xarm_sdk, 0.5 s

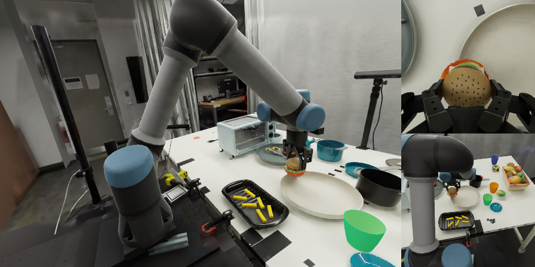R 611 -53 94, 0 0 -100, -29 -96 0, 65. Camera 9 -432 478, 41 86 -30, 87 -47 -14
arm.set_servo_cartesian([611.4, -53.1, 94.1, 179.8, -0.1, -16.6])
arm.set_gripper_position(647)

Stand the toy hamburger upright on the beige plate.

arm.set_servo_cartesian([608.1, -123.5, 89.8, 179.8, 0.0, -10.0])
arm.set_gripper_position(248)
